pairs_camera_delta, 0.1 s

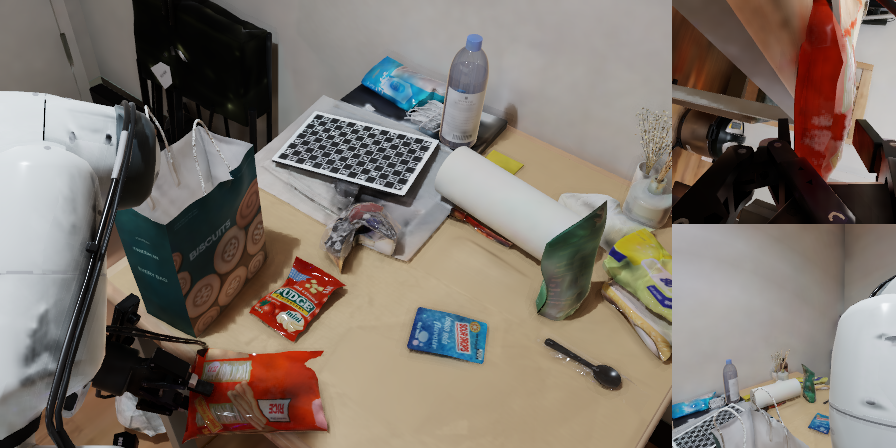R -208 271 1072, 93 36 11, 34 -68 -65, 51. Camera 971, 0 -70 -72

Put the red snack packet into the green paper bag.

position x=+11 y=+2 z=+6 rotation rx=+1.6 ry=+1.7 rz=-3.6 grip=+1
